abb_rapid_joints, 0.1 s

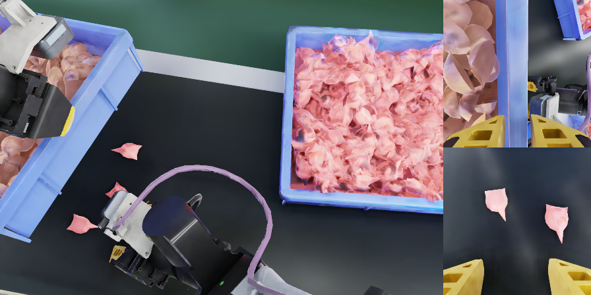R joints 57 104 42 22 -10 -9, 211 149 33, 27 73 -63, 94 -34 1, 45. L joints 15 90 93 -90 30 28, 287 223 234, 18 -47 -87, -28 -87 41, 14. Camera 57 -9 800, 37 7 -93, 18 -98 0
T_ROB_R: MoveAbsJ [57.4,103.6,42.2,21.5,-9.8,-9.0], vmax, fine, tool0;
T_ROB_R: g_MoveTo 45.3;
T_ROB_L: MoveAbsJ [15.2,90.2,93.2,-89.7,29.8,28.2], vmax, fine, tool0;
T_ROB_L: g_MoveTo 14.4;

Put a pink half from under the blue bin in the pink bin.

T_ROB_R: MoveAbsJ [60.3,106.4,44.7,25.1,-8.0,-5.8], vmax, fine, tool0;
T_ROB_R: g_MoveTo 45.4;
T_ROB_L: g_MoveTo 0.0;
